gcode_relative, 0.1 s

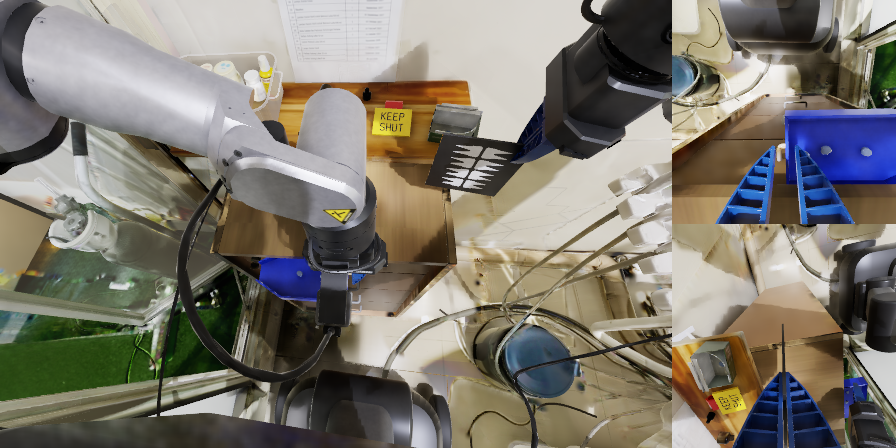R 386 -190 125, 7 11 -99, -98 17 -5, 3. L 247 28 -40, -17 -1 -99, -4 100 0, 19. Camera 135 -10 444, 39 13 -91, 10 -99 -9

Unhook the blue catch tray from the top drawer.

T1 G91 G1 X0.0 Y0.0 Z0.0 A0.0 B0.0 C0.0 S0.0
T2 G91 G1 X-1.0 Y-0.9 Z-2.7 A0.0 B0.0 C0.0 S19.9
